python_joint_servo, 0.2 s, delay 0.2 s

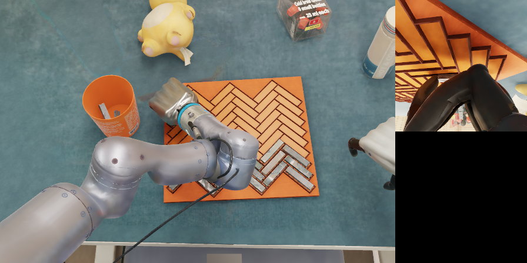R joints 25 -64 0 -107 -81 49 -34, 302 -260 87, -23 26 -94, 77 64 0, 71, tips -38 86 122, -51 143 130, -52 80 88, -62 79 67, -76 79 55. L joints -89 -129 -41 -34 -18 81 35, 473 85 20, 44 -47 -76, 74 67 1, 61, tips 22 87 123, 39 138 134, 41 76 89, 54 80 72, 68 78 57. Camera -3 -3 862, 44 8 -90, 5 -100 -6
right.servo_j([0.442, -1.116, 0.007, -1.859, -1.407, 0.862, -0.590])
right.gripper.move(0.071)
right.move_thumb(-0.038, 0.086, 0.122)
right.move_index(-0.051, 0.143, 0.130)
right.move_middle(-0.052, 0.080, 0.088)
right.move_ring(-0.062, 0.079, 0.067)
right.move_little(-0.076, 0.079, 0.055)
left.servo_j([-1.562, -2.259, -0.716, -0.591, -0.307, 1.407, 0.608])
left.gripper.move(0.061)
left.move_thumb(0.022, 0.087, 0.123)
left.move_index(0.039, 0.138, 0.134)
left.move_middle(0.041, 0.076, 0.089)
left.move_ring(0.054, 0.080, 0.072)
left.move_little(0.068, 0.078, 0.057)

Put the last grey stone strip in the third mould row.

right.gripper.move(0.076)
right.move_thumb(-0.038, 0.086, 0.121)
right.move_index(-0.051, 0.142, 0.131)
left.servo_j([-1.521, -2.177, -0.703, -0.776, -0.309, 1.505, 0.610])
left.gripper.move(0.043)
